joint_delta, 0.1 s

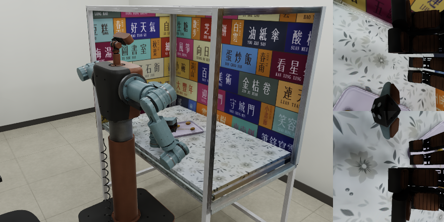R joints 113 -77 -3 97 -62 -53 -95, 281 -42 67, -7 -1 -100, -97 -22 7, 39, tips -73 -73 108, -78 -120 115, -57 -135 114, -14 -81 62, 5 -92 52. L joints -103 -96 -52 104 -118 66 -42, 480 258 185, -10 7 -99, 79 61 -4, 34, tips -72 78 104, -74 119 110, -52 134 110, -12 83 61, 8 91 52. Camera -723 -1440 851, 56 76 -34, 81 -59 0

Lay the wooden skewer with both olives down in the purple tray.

R499498496484489503515501t501500500i500501500m500501500r500500500l500500500 L499501494507491500508503t500500500i500499500m500499500r500500501l500500501
